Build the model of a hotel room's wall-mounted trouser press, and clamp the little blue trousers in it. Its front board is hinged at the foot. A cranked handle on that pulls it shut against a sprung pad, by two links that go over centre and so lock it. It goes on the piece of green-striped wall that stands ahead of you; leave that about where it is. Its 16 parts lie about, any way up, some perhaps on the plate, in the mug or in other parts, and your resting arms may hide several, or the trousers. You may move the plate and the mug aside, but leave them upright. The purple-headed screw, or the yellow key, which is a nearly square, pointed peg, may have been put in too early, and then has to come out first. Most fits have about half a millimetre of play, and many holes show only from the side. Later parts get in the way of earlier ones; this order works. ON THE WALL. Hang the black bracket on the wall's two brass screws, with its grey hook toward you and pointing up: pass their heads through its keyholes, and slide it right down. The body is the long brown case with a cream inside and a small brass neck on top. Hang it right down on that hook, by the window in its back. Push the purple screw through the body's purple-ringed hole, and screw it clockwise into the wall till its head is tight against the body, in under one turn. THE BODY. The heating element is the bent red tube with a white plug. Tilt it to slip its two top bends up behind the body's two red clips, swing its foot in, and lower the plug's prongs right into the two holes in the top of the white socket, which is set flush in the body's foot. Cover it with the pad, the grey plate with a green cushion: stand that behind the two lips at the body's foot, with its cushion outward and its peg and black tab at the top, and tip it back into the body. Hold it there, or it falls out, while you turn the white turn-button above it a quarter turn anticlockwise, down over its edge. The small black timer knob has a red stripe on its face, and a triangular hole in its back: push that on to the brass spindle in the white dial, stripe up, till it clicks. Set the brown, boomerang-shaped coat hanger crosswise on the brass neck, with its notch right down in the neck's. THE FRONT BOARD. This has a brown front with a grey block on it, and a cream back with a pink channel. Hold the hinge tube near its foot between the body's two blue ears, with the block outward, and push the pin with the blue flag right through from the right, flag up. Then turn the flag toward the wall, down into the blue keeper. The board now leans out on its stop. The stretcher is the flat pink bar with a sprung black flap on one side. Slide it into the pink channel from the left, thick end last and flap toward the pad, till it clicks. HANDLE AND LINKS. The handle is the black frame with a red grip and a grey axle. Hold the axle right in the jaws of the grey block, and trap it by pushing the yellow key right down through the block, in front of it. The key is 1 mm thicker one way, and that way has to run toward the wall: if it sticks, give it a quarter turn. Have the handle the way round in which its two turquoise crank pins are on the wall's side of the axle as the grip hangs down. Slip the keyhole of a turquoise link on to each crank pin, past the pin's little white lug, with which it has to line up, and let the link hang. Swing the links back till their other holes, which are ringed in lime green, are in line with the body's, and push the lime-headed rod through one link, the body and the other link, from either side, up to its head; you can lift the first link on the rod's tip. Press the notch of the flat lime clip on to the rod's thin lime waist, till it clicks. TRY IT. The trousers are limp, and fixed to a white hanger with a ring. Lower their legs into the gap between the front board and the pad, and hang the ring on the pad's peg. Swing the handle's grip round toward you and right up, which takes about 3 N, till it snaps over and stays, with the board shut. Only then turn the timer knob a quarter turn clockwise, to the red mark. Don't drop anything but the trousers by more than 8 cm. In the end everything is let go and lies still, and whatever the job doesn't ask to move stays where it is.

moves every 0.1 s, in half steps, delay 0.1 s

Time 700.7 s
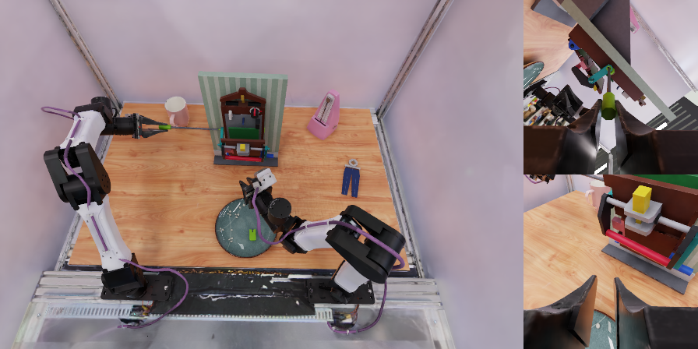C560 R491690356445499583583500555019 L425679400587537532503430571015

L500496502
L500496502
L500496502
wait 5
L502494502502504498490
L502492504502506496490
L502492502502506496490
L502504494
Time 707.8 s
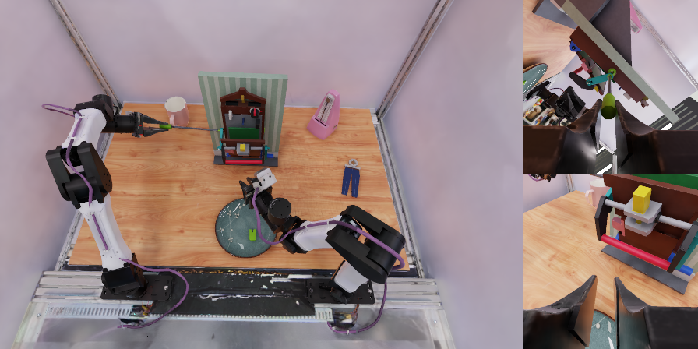C560 R491690356445499583583500555019 L426679401587538531506429570015

L490488503499500490490
L492488502499500490490
L492488500501498490490
L492488500502498492490
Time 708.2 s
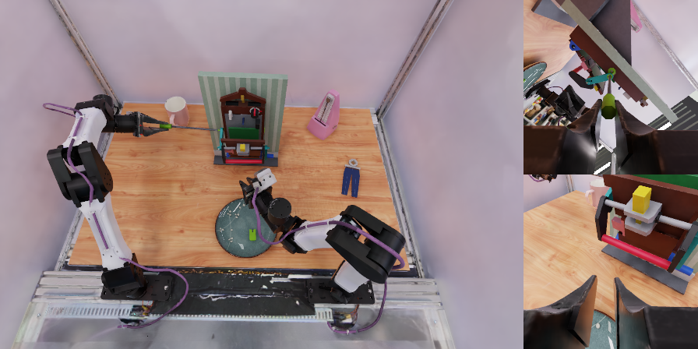C560 R491690356445499583583500555019 L426679401588538530506430571015

L494488500502498494490
L496488498500498494490
L496490498
L496498500
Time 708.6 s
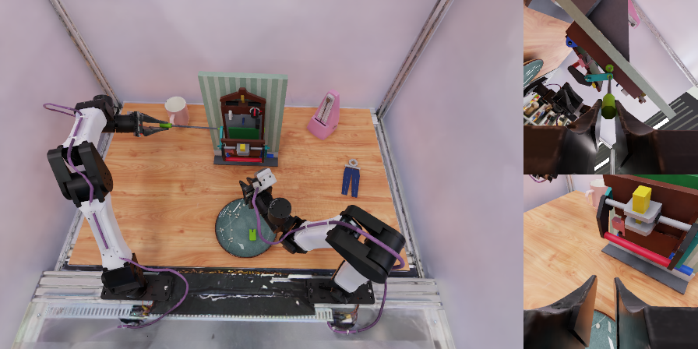C560 R491690356445499583583500555019 L426678401589535530504429570015

L494500500
L494502500
L494498500
L496498500
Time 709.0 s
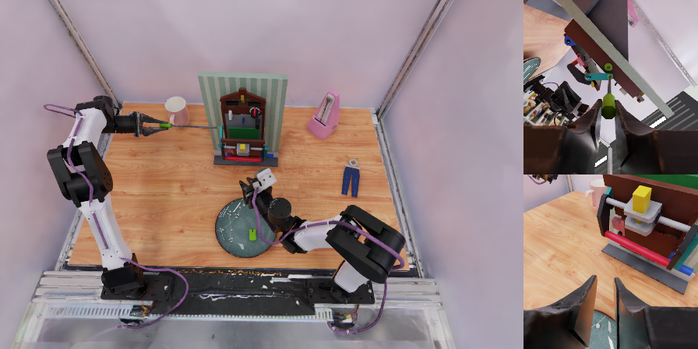C560 R491690356445499583583500555019 L426678401589534530503430571015

hold
hold
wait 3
L500498500502500496490
L498498498501500490490
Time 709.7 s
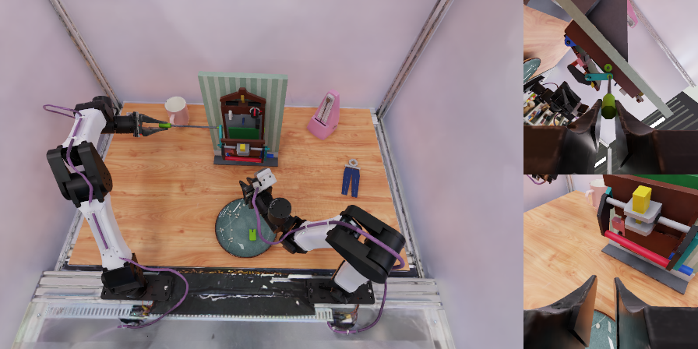C560 R491690356445499583583500555019 L426678401589534530502430571015

L498498498501500490490
L500492500502500492490
L500488500504500492490
L502486500504502492490
